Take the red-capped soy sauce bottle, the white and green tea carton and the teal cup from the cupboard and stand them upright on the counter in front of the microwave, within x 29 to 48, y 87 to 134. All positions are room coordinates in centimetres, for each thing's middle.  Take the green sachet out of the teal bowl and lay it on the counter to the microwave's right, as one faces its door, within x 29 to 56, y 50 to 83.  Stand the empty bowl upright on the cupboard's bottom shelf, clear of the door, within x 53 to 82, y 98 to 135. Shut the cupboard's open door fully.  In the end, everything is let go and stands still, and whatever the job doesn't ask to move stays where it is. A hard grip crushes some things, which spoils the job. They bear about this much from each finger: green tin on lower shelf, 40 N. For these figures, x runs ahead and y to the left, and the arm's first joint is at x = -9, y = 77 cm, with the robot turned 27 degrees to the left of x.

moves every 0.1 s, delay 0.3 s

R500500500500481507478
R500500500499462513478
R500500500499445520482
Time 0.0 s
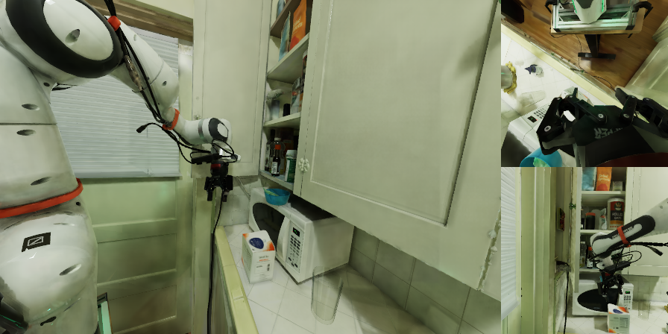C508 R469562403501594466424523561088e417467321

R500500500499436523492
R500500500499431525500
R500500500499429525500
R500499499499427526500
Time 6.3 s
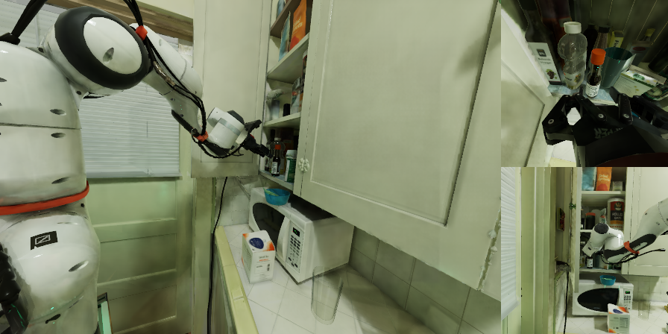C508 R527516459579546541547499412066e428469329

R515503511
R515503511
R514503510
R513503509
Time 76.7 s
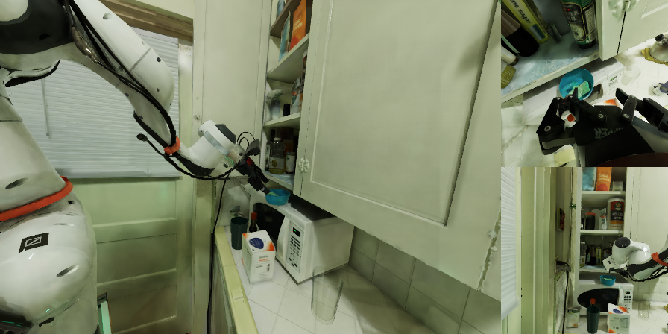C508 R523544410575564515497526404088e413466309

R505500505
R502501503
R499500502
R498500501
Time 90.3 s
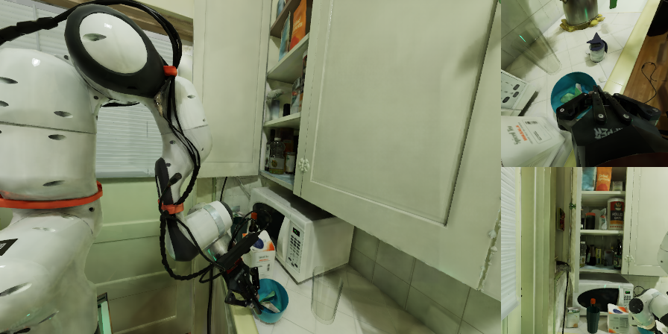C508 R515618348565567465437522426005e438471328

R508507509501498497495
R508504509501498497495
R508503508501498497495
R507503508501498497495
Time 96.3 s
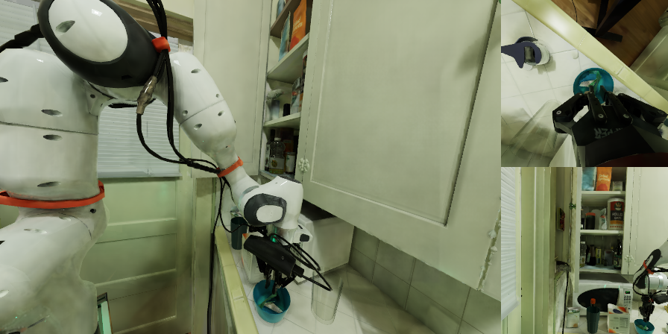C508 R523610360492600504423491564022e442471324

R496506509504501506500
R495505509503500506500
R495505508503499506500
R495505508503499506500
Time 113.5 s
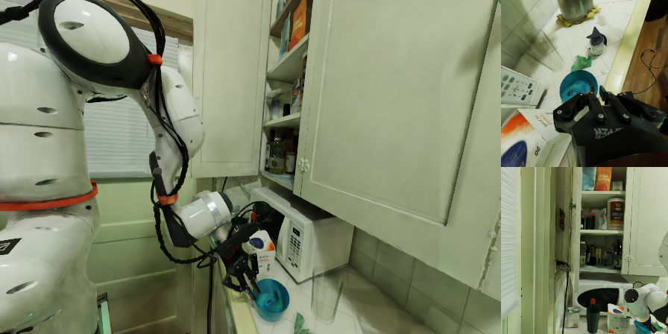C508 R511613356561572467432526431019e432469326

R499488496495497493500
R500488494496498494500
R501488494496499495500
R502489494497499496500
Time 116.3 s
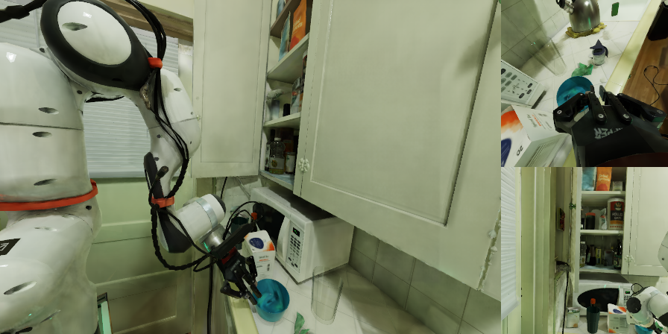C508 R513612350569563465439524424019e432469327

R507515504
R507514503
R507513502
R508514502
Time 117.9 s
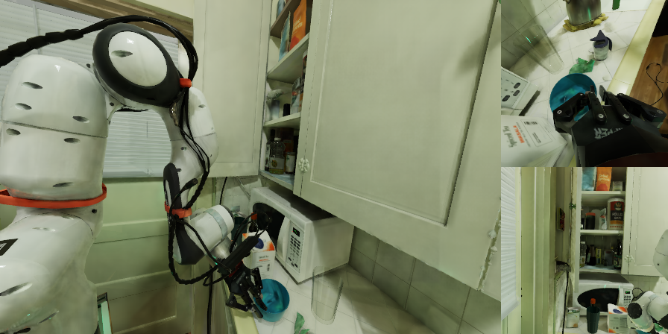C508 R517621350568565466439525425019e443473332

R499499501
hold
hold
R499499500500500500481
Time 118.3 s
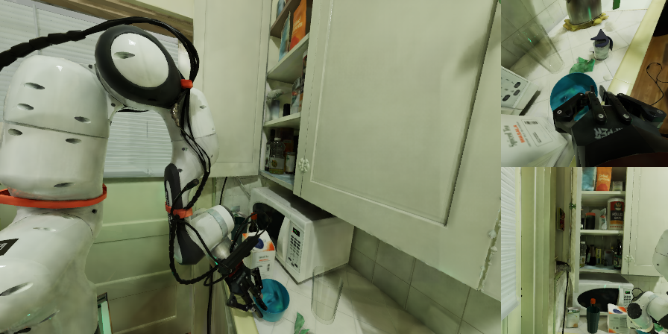C508 R517621351568565466439526425019e443473332

R499499500500500500481
R499499500500500500485
R499499500500500500495
R499499500500500500495
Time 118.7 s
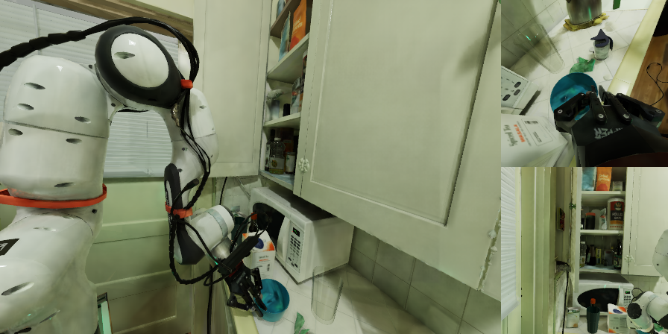C508 R517621351569565466439526425006e443473332

R499499500500500500495
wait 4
R498490499
R497481499
R495466500
R493454499
R493455499
R493460497
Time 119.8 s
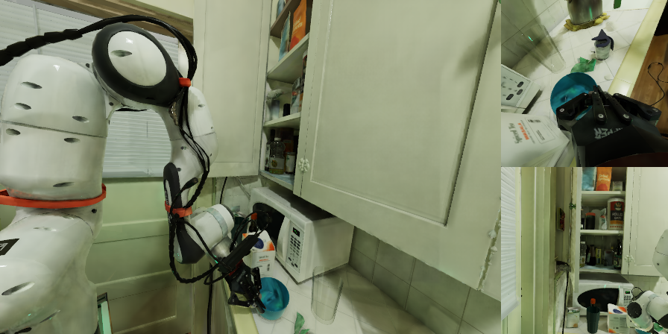C508 R517619352569565467439526425006e440471330

R493474495
R493486494
R494494494
R495497495
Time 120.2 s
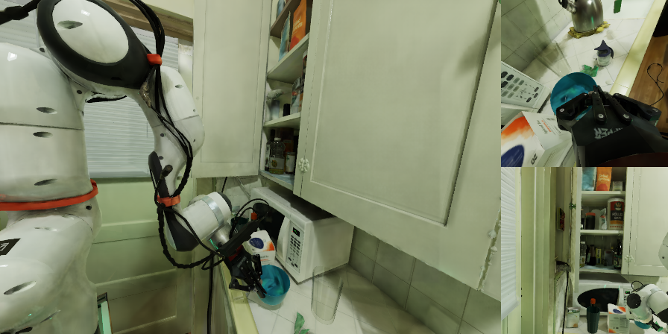C508 R517607353569564468440527425006e431468325

R497498497
R499498499
hold
hold
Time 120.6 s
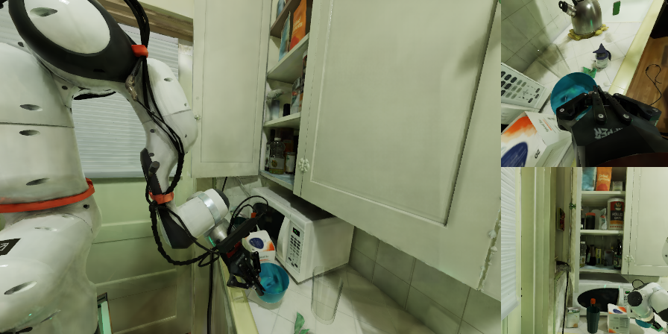C508 R516606352569565467439526425006e427467323

hold
hold
hold
hold
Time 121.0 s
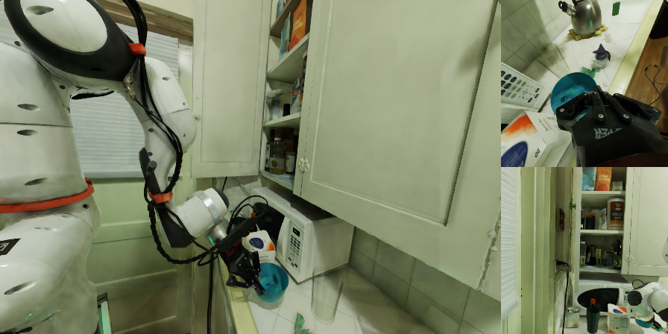C508 R515606352568565467439526425006e426467322

R502487499500498500495
R502475500500497499495
R503452502501493499495
R503434504501491500495
R502421506502489500495
R500415508502487499495
R496416514502486499495
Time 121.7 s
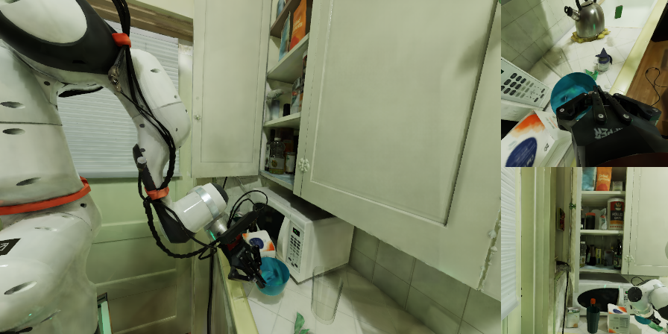C508 R517597354570565469443524422006e418467317

R493420520502486499495
R490425528502486500495
R489429533501486500495
R490431537500487500495
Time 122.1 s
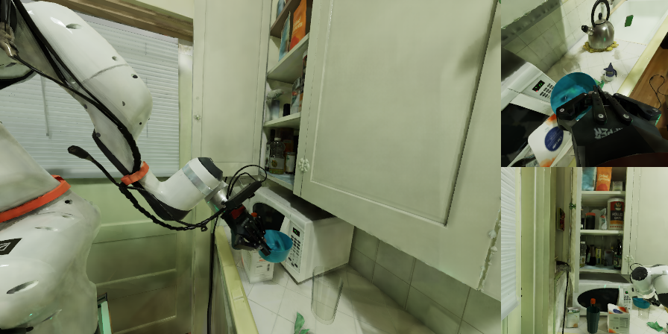C508 R518571358573564478453525416006e399469303

R492431540499489500495
R494432542499489500495
R495433543499490501495
R499438548498489501495
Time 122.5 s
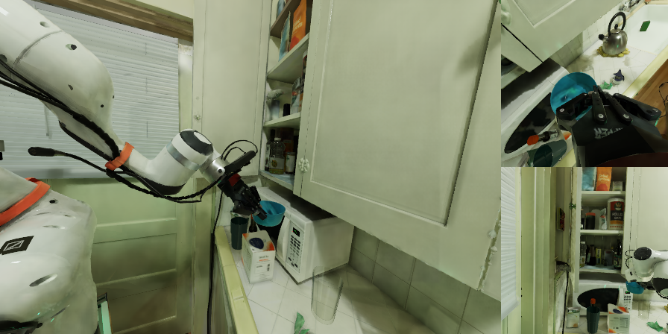C508 R514549369576564490466527410006e390474291

R501442553498489502495
R506457554498490502495
R511472554498491502495
R516484554497493502495
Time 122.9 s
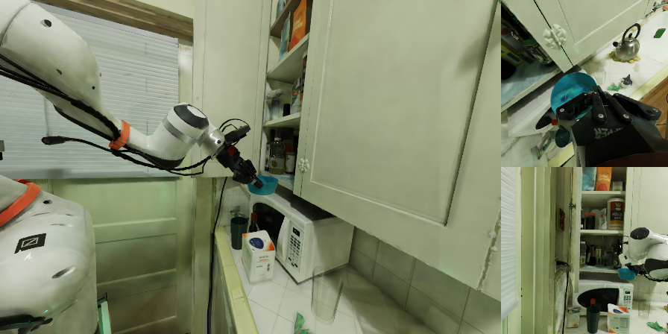C508 R510529382578563501479528406006e391475287

R516493544497495503495
R518498547498495503495
R519500551499494502495
R520501556499493502495
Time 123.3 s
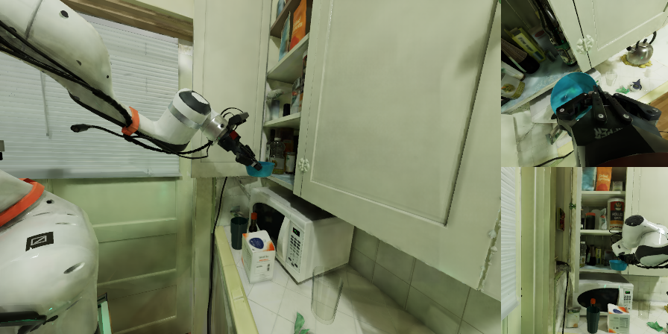C508 R511520395578562508488527405006e396472290

R519503549499494501495
R524504550499494501495
R528505551499494501495
R531505554500494500495
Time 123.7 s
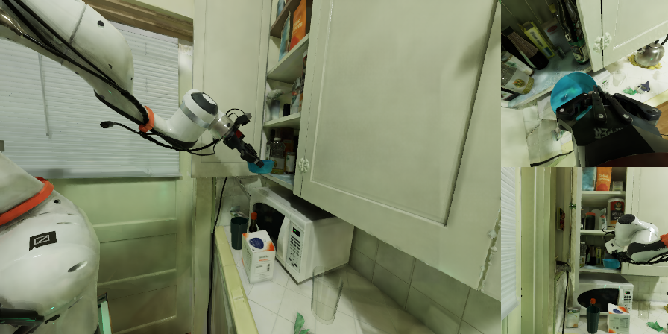C508 R513519406576563512493526404006e403469297

R528505545500495500495
R536507541500496500495
R544508537499497500495
R551508537
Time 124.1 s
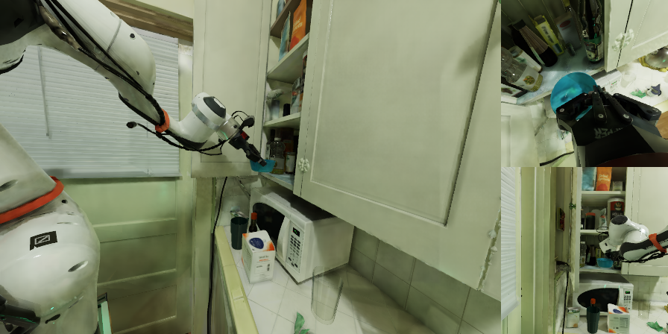C508 R517520418575564516499526404006e410467305

R557510535
R561511533
R562512531
R561513529
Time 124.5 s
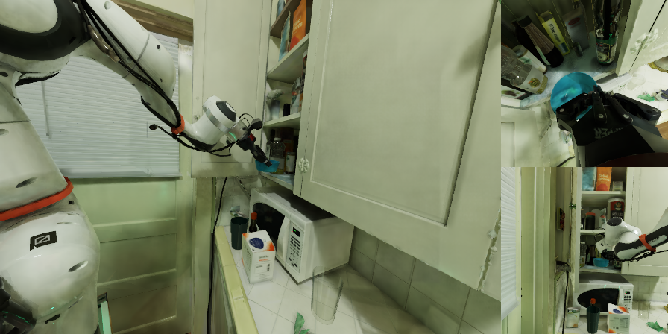C508 R526521425574565518501526403006e417466313

R556513527
R550513524
R542511521
R536512518
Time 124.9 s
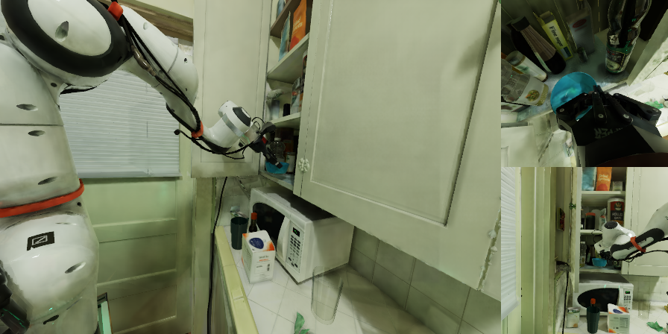C508 R539523431574565518500526403006e425467322

R532512515
R528513513
R526513511
R524512510
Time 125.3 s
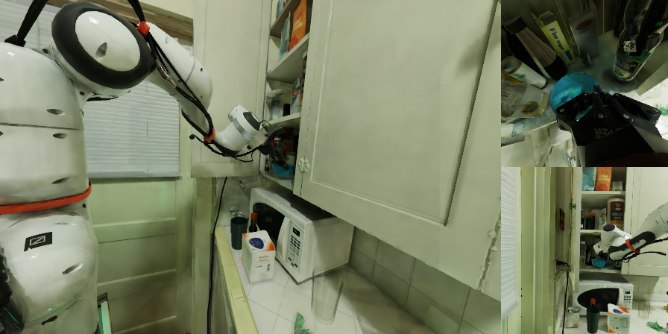C508 R547525435574565518501525403006e431469328

R522513509
R521514509
R520515508
R518514508
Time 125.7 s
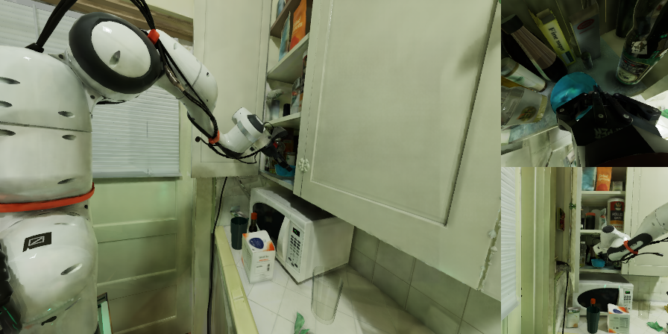C508 R550526436574565518500525403006e433470330

R517511507
R516509506
R515508506
R515507505
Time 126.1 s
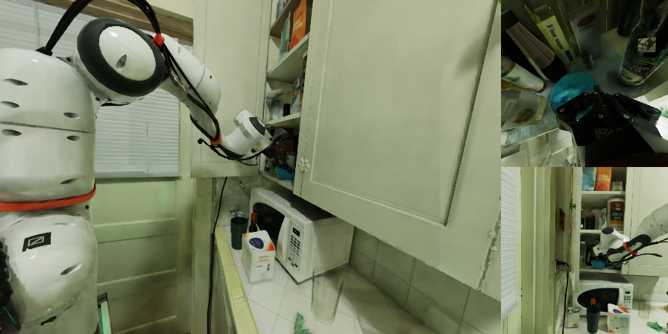C508 R551529437574565518501525403006e434470332

R515508505
R514507505
R510505504
R505502503
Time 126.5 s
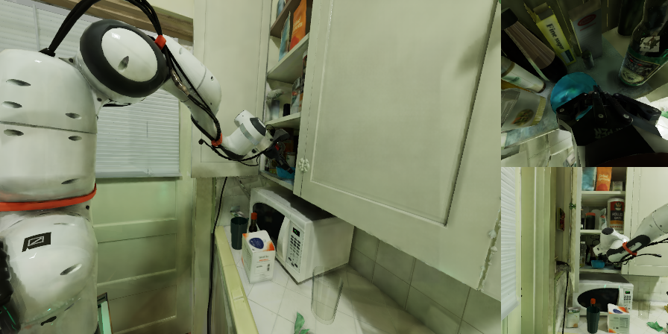C508 R552529437574565518501526403006e435471332

hold
hold
R498501499
R498501499
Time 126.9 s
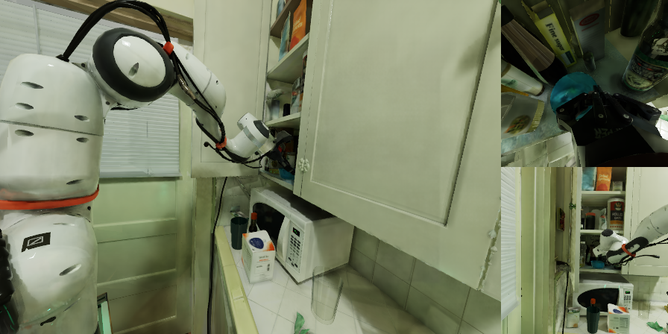C508 R555530438574564518502525403006e437472334

R498501499
R498501499
R498501499
R498501499
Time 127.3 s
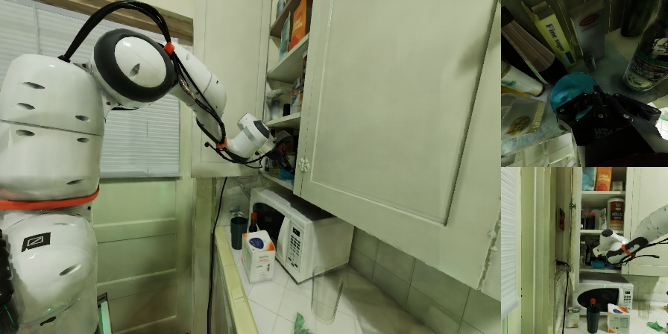C508 R556530438575564518501526403006e437472334

R498501499
R498501499
R498501499500500500515
R498501499500500500515
R498501499500499500514
R498500499500499500511
R498498499
R499497499
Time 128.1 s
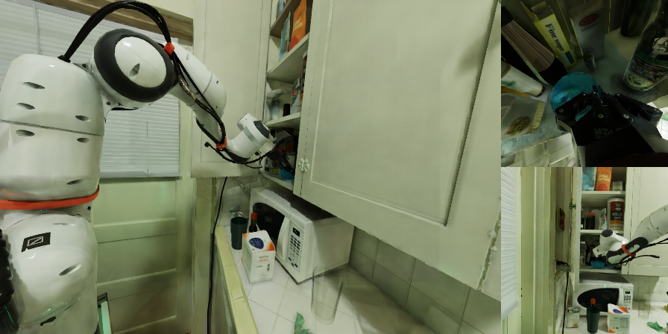C508 R555531438574564518501525403019e437472334

R499497499
R499497498
R499497498
R499498498
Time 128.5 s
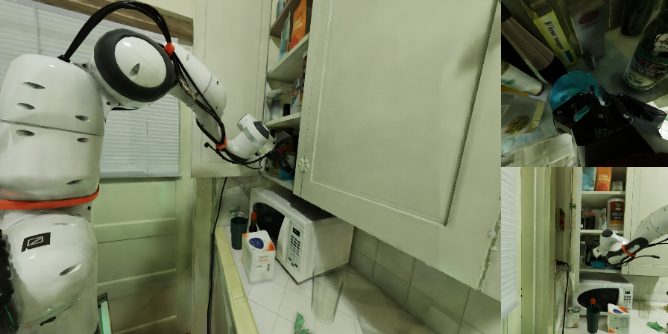C508 R555531438574564518501526403020e437472334

R500499498
hold
R495492499
R490483499
